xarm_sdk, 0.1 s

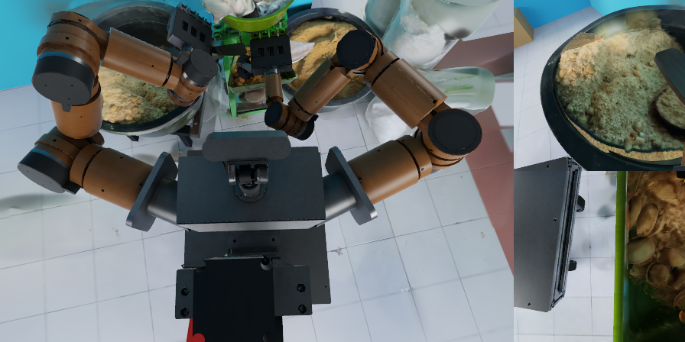R 419 -29 615, -2 14 -99, -82 57 10, 29, tips -97 -79 144, -91 -107 144, -65 -121 140, -37 -90 42, -19 -109 35. L 450 207 665, -5 47 -88, 89 42 17, 25, tips -94 78 145, -101 119 143, -61 115 141, -37 91 42, -18 109 36. Camera -221 -20 1591, 25 0 -97, -3 -100 -1
right.set_servo_cartesian([418.8, -29.0, 614.8, 174.5, 6.2, -125.2])
right.set_gripper_position(165)
right.move_thumb(-97.4, -79.3, 143.6)
right.move_index(-91.3, -106.9, 143.8)
right.move_middle(-65.5, -120.7, 140.1)
right.move_ring(-37.2, -90.2, 42.3)
right.move_little(-19.0, -109.2, 34.5)
left.set_servo_cartesian([450.2, 207.3, 665.3, 168.8, -25.9, 120.4])
left.set_gripper_position(138)
left.move_thumb(-93.9, 78.4, 144.6)
left.move_index(-100.5, 118.6, 143.4)
left.move_middle(-60.6, 115.2, 140.6)
left.move_ring(-37.1, 90.7, 42.2)
left.move_little(-18.0, 108.8, 35.7)

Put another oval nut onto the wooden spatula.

right.set_servo_cartesian([419.0, -28.1, 611.9, 174.5, 6.2, -125.6])
right.set_gripper_position(34)
right.move_thumb(-97.1, -80.2, 142.6)
right.move_index(-83.9, -95.0, 135.4)
right.move_middle(-51.8, -97.3, 125.5)
right.move_ring(-37.1, -90.2, 42.7)
right.move_little(-18.9, -109.1, 35.0)
left.set_servo_cartesian([450.1, 207.3, 665.3, 168.9, -26.0, 120.4])
left.set_gripper_position(129)
left.move_thumb(-94.1, 78.4, 144.7)
left.move_index(-100.7, 119.0, 143.8)
left.move_middle(-60.5, 115.1, 140.8)
left.move_ring(-37.3, 90.9, 42.3)
left.move_little(-18.1, 108.9, 35.4)
